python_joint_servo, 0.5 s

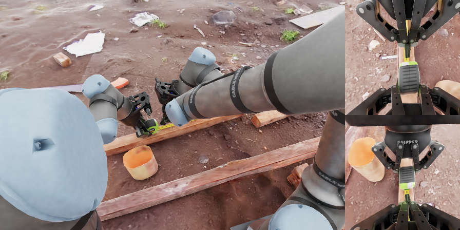R joints -67 -107 -122 -31 116 -68, 487 -82 102, -3 46 -89, 100 6 0, 0. L joints -95 -107 -120 -38 66 81, 485 -15 76, 4 -41 -91, -100 -5 -2, 36. Camera -16 9 768, 62 -16 -77, -26 -97 -1
right.servo_j([-1.166, -1.868, -2.122, -0.549, 2.018, -1.185])
right.gripper.move(0.000)
left.servo_j([-1.666, -1.862, -2.101, -0.664, 1.155, 1.411])
left.gripper.move(0.036)

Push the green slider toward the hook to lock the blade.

right.servo_j([-1.528, -1.953, -2.106, -0.660, 2.411, -1.587])
left.servo_j([-1.675, -1.865, -2.096, -0.667, 1.171, 1.404])
left.gripper.move(0.000)
